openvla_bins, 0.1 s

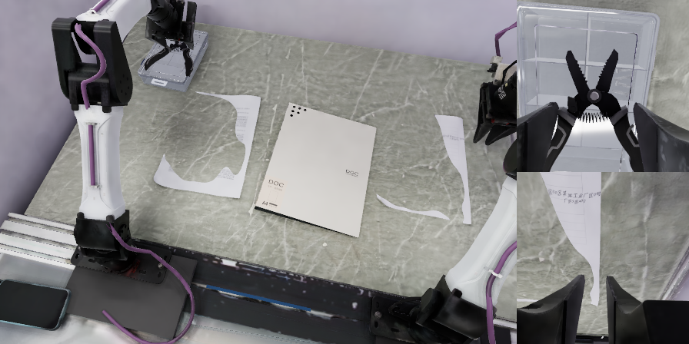R 514 -81 767, 0 42 91, 98 19 -9, 23. L -222 -358 920, 11 -11 99, 98 16 -9, 74. Camera 717, 0 -47 -88

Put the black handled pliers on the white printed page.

128 128 128 128 128 128 66 128 128 128 128 128 128 95
